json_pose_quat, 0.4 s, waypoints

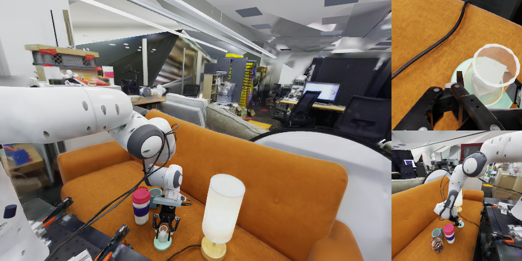R 415 -123 43, -67 -19 -71, -26 97 -1, 53. Camera -56 -428 799, 88 33 -34, 38 -92 7
{"arm": {"position": [0.415, -0.123, 0.043], "rotation": [0.375, 0.118, -0.918, 0.055], "gripper": 0.053}}

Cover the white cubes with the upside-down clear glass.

{"arm": {"position": [0.416, -0.124, 0.043], "rotation": [0.374, 0.118, -0.918, 0.055], "gripper": 0.076}}
